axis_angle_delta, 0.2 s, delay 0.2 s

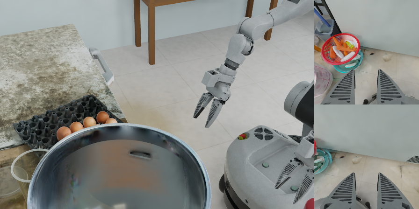R 433 -227 -175, 50 1 -87, -1 -100 -2, 64. L 446 222 -164, 51 0 -86, 1 -100 0, 66. Base. Camera 1241 654 805, -44 -66 -61, -83 56 0

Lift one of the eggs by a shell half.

right gripper: 5.6
left gripper: 4.9
